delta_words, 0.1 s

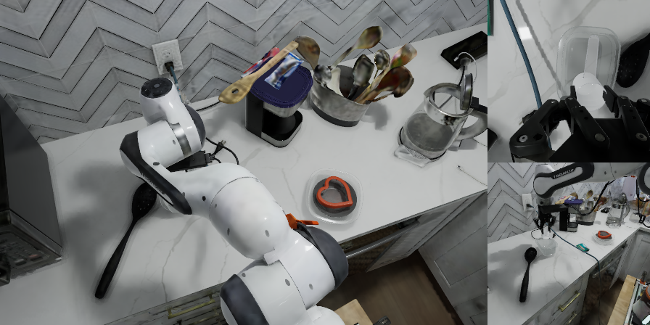R -187 1002 559, 0 100 -4, -98 -1 -19, 44. Camera 1138, 0 87 50, 100 0 0

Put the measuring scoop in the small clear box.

R left 7 up 5 away 11 tipaway 2 cw 2 close 40
